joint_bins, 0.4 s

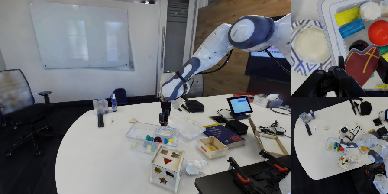R joints 15 45 6 -100 -9 145 -17, 613 236 170, 0 -1 -100, -67 74 -1, 50. Camera -152 611 664, 90 -28 -35, -29 -96 2

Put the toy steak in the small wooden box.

96 106 127 75 124 158 98 29
